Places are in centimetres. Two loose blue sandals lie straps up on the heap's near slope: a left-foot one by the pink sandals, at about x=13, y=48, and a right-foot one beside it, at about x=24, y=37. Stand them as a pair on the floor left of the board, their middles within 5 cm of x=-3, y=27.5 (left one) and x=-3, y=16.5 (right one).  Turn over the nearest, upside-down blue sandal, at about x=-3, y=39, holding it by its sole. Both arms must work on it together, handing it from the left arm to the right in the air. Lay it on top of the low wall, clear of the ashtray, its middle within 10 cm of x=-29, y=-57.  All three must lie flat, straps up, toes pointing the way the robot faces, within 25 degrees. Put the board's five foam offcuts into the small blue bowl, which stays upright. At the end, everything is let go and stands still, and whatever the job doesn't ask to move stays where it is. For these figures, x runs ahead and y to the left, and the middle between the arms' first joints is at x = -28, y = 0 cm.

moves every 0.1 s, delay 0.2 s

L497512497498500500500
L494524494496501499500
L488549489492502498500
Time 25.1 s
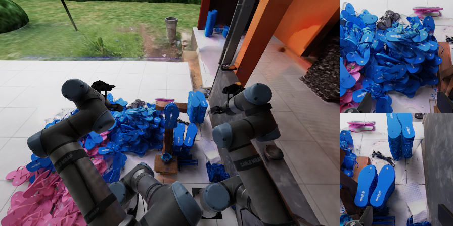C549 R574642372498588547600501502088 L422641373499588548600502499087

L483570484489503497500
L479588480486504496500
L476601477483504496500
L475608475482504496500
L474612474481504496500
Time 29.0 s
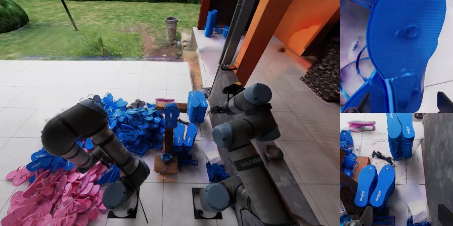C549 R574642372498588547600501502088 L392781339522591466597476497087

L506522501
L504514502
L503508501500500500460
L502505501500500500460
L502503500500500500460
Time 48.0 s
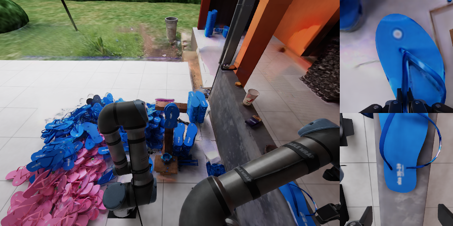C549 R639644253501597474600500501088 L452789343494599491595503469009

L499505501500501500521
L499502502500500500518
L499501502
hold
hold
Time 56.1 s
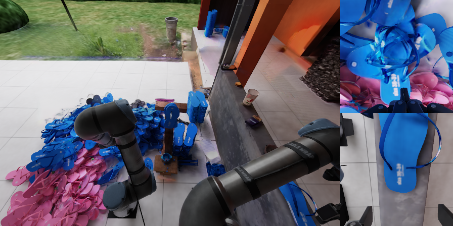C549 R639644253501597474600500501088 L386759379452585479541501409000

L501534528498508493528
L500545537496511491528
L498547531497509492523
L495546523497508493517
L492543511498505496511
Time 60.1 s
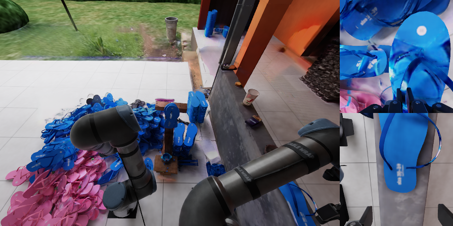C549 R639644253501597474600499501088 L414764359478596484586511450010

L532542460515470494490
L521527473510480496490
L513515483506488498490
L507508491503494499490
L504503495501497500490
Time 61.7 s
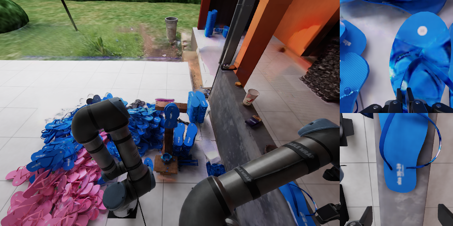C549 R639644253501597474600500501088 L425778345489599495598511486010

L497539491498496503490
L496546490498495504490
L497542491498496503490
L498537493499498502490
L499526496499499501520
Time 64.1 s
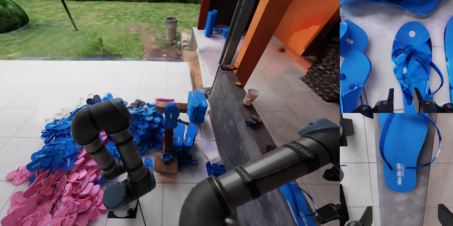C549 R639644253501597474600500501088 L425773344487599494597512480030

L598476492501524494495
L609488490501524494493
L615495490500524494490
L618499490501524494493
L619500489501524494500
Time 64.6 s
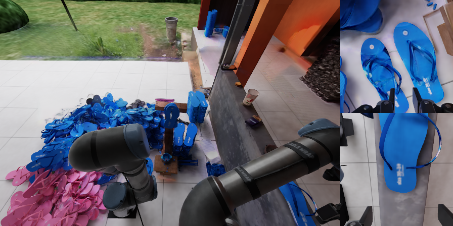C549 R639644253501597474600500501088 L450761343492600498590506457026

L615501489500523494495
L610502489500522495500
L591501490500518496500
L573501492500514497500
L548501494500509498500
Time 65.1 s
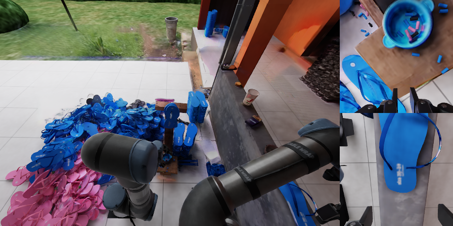C549 R639644253501597474600500501088 L487761339498600500576501435020

L529501496500505499500
L515501497
L507500498
L503500499
hold
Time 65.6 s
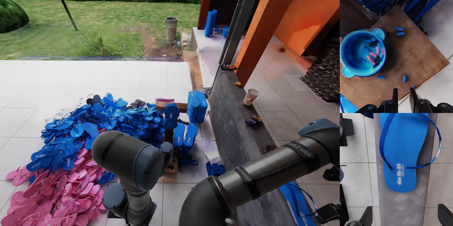C549 R639644253501597474600500501088 L499761338500600500571500429019

hold
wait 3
L503512502
L506523504
L506532505
L506536504
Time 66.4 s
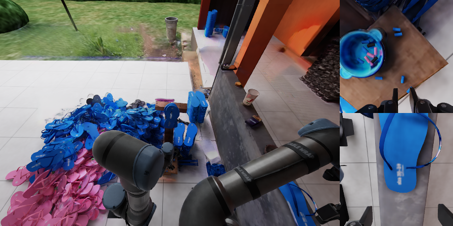C549 R639644253501597474600500501088 L500762337500600500571500429019

L504531503
L502524501
L501515501
L501509500
L501505500500501499481
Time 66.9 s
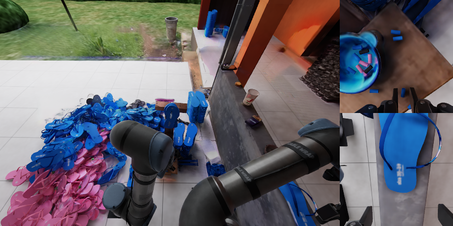C549 R639644253501597474600500501088 L501771338500600500571500429019

L501502500500501499481
L500501501500501499481
hold
L499500500500500500489
hold
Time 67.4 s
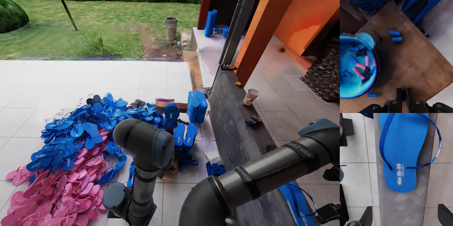C549 R639644253501597474600500501088 L501772338500600500570500429004

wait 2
L500492500
L500484500
L498472507
L497462515
L492466536
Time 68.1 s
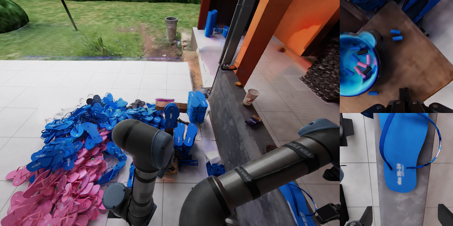C549 R639644253501597474600500501088 L501771338500600500570500429004

L487472554
L485487562
L485499564501501500496
L489510548
L492519532
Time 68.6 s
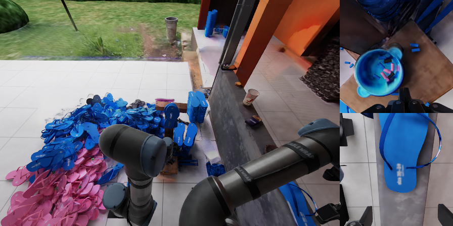C549 R639644253501597474600500501088 L498763351500600500570500429004

L496517518500501500514
L498513510500501500512
L500508506500501500512
L500504504500500500512
L501502503500500500508
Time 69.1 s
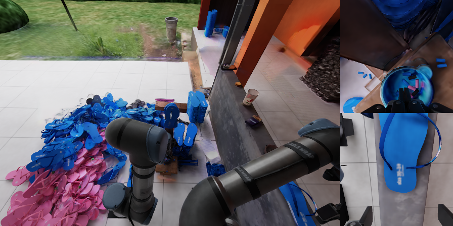C549 R639644253501597474600500501088 L496767358500600500570500428005

L501500502
L501500502
hold
hold
hold
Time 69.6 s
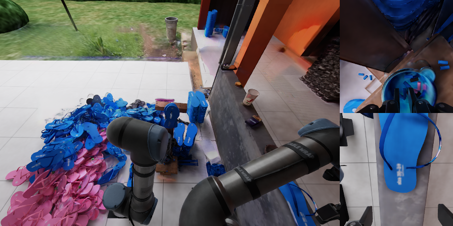C549 R639644253501597474600500501088 L496768359500600500570500428016

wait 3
L500489499
L501479499
L512475498
L522475498
L539481496501501500506
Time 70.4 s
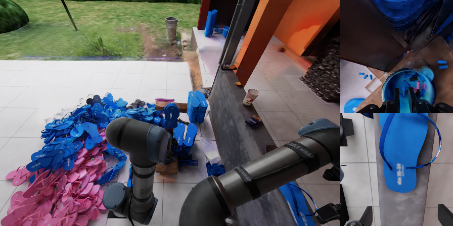C549 R639644253501597474600500501088 L497765359500600499570500428016

L553487494501501500506
L555493494501501500508
L552496494501501500508
L537499495500500500506
L524500497
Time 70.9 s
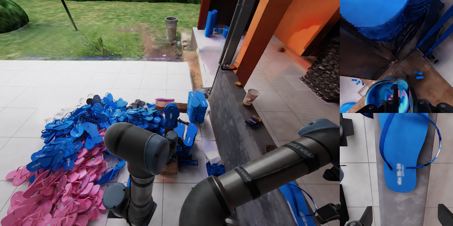C549 R639644253501597474600500501088 L508760357500600500569500428020

L513500498
L506500499
L503500500
hold
hold
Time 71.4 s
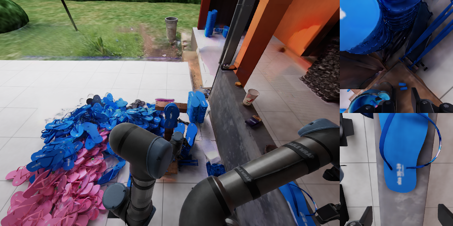C549 R639644253501597474600500501088 L515760356500600500569500428024

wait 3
L500501501
L501502502
L502507502
L502511503
L502519503
L502525502
L501529501
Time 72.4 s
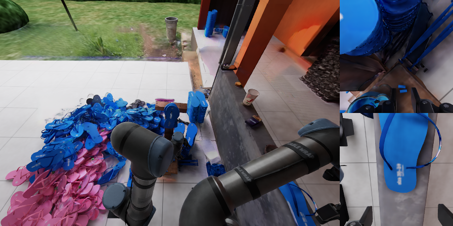C549 R639644253501597474600500501088 L516762357500600500569500428024

L501530501
L500525500
L500520500
L500513499
L500508499
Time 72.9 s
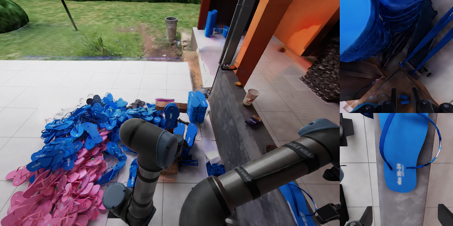C549 R639644253501597474600500501088 L516770357500600500569500428024

L500504499500500500476
L500502499500500500476
L500501499500500500476
hold
L500500500500500500484
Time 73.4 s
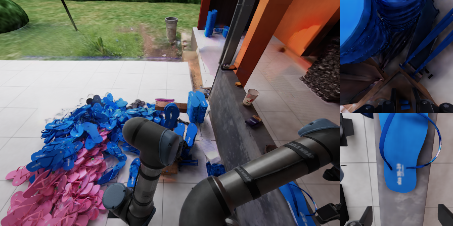C549 R639644253501597474600500501088 L516772357500600500569500428015

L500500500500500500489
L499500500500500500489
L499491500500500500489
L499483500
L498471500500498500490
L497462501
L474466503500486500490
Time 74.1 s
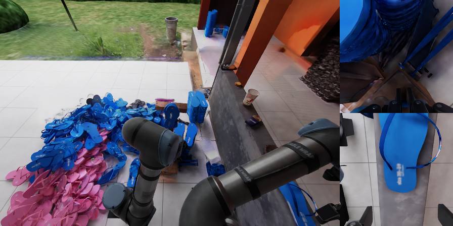C549 R639644253501597474600500501088 L516770357500600500569500428011

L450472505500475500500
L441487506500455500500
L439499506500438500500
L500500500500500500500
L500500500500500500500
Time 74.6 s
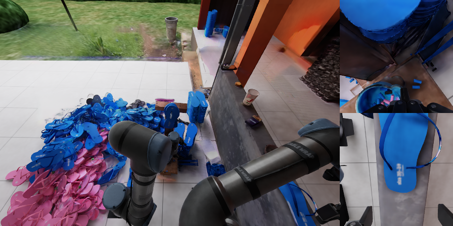C549 R639644253501597474600500501088 L505763358500600500585500448000

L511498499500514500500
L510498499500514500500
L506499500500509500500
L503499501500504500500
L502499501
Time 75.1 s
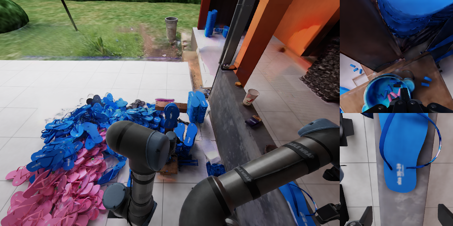C549 R639644253501597474600500501088 L504763358500600500587500451000

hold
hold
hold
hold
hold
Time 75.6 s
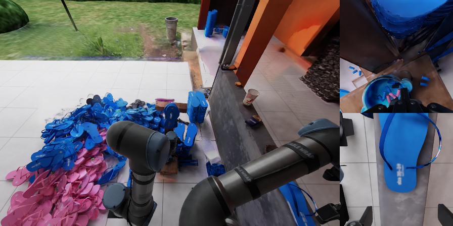C549 R639644253501597474600500501088 L505763358500600499586500448000

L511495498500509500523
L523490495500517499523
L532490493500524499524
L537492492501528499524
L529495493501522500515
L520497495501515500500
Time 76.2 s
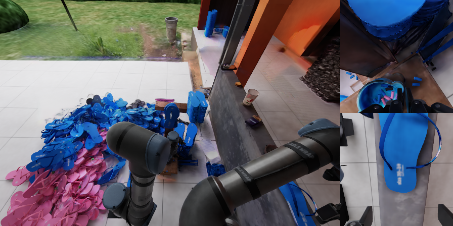C549 R639644253501597474600500501088 L509761357500600499579500439016

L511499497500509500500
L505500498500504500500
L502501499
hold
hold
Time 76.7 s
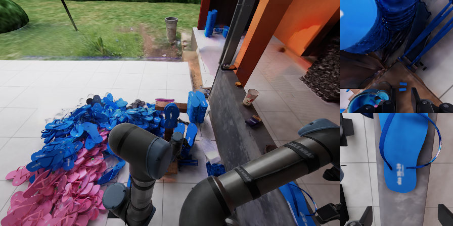C549 R639644253501597474600500501088 L515760356500600500569500427024

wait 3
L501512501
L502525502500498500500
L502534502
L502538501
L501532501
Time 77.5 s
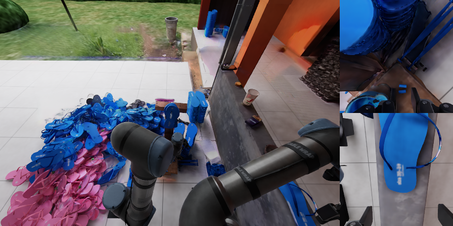C549 R639644253501597474600500501088 L516764356500600500569500427024

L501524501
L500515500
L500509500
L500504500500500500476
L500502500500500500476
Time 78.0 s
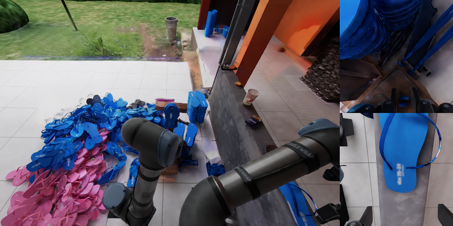C549 R639644253501597474600500501088 L516772356500600500569500428024

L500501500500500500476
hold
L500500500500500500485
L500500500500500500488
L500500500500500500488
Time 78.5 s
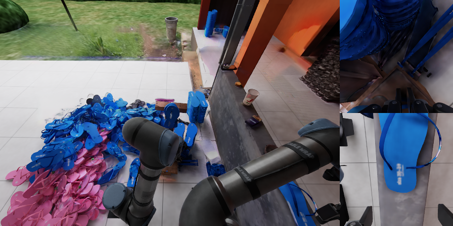C549 R639644253501597474600500501088 L516772356500600500569500428011

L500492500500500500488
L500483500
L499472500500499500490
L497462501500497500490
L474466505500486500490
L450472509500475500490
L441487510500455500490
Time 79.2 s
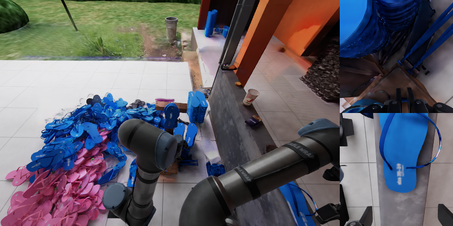C549 R639644253501597474600500501088 L516767356500600500570500429011

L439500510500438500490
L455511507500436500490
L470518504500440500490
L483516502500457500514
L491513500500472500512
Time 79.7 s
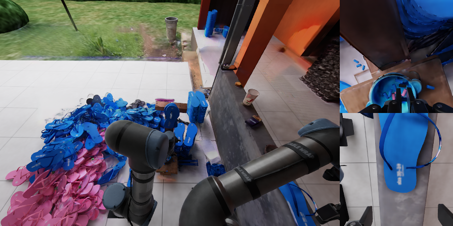C549 R639644253501597474600500501088 L501764359500600500595500468011

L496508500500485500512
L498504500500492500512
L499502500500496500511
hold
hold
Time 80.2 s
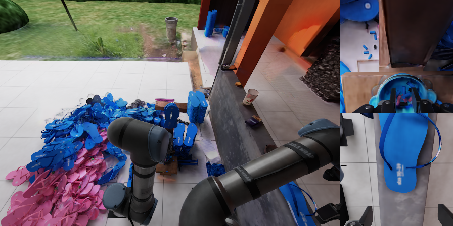C549 R639644253501597474600500501088 L498767360500600500600500497023

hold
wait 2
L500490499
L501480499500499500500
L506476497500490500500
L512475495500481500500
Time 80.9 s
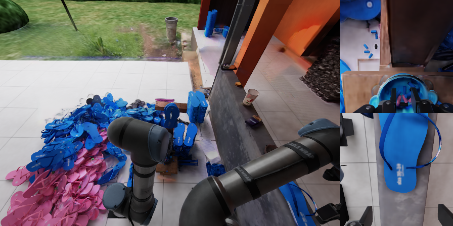C549 R639644253501597474600500501088 L498767360500600500600500499023

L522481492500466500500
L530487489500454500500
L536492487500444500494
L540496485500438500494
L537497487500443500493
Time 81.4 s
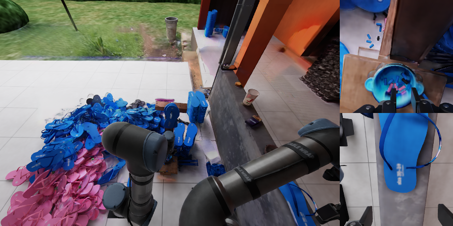C549 R639644253501597474600500501088 L502761357500600500597500524023

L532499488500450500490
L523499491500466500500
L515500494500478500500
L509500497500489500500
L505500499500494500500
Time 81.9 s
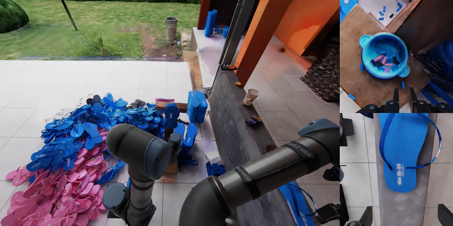C549 R639644253501597474600500501088 L512760353500600500571500571016

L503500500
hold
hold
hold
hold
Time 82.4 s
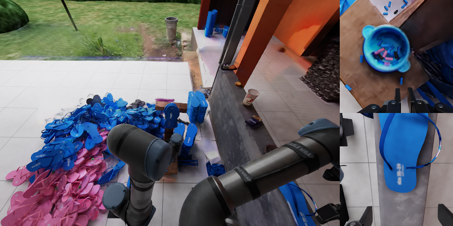C549 R639644253501597474600500501088 L513760353500600500565500576013

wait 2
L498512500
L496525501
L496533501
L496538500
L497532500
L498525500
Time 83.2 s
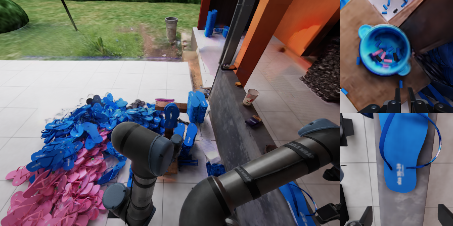C549 R639644253501597474600500501088 L513766353500600500565500576013

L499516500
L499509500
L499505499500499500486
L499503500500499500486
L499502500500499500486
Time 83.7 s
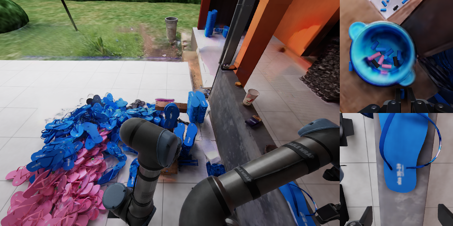C549 R639644253501597474600500501088 L513772353500600500565500576013

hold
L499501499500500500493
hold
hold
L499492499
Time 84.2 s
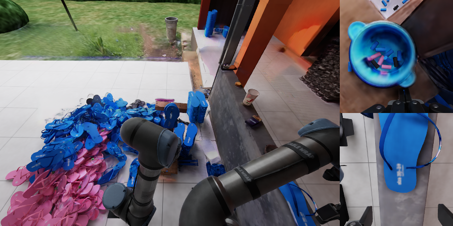C549 R639644253501597474600500501088 L513772353500600500565500576004

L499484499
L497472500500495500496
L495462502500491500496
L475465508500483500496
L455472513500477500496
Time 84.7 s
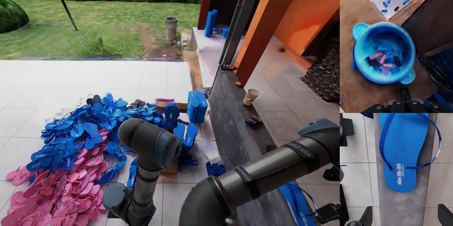C549 R639644253501597474600500501088 L512768353500600500563500577004

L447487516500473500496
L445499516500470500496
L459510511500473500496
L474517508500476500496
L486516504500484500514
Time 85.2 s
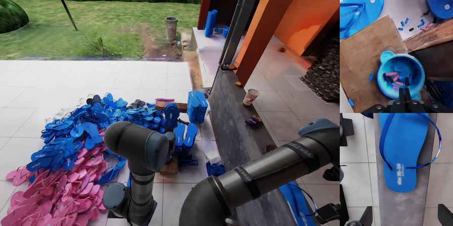C549 R639644253501597474600500501088 L501763357500600500544500590004

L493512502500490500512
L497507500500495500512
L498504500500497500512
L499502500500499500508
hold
